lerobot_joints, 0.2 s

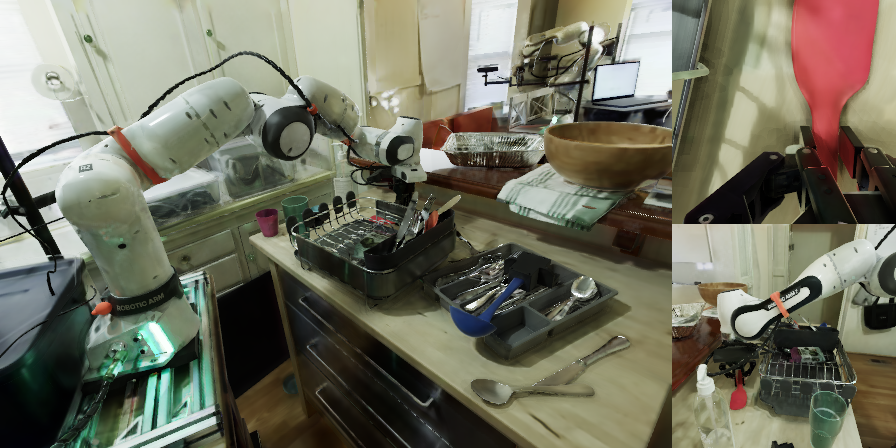R joints 9 67 13 -55 -8 119 71, 732 236 14, -7 8 -99, 80 60 -1, 22. Camera 179 -651 515, 30 85 -43, 92 -38 -10
{"j1.pos": 8.8, "j2.pos": 67.3, "j3.pos": 13.4, "j4.pos": -55.2, "j5.pos": -8.1, "j6.pos": 119.3, "j7.pos": 71.2, "grip.pos": 26}

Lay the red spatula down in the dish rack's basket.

{"j1.pos": 9.3, "j2.pos": 68.4, "j3.pos": 13.1, "j4.pos": -53.6, "j5.pos": -8.2, "j6.pos": 119.2, "j7.pos": 71.8, "grip.pos": 0}
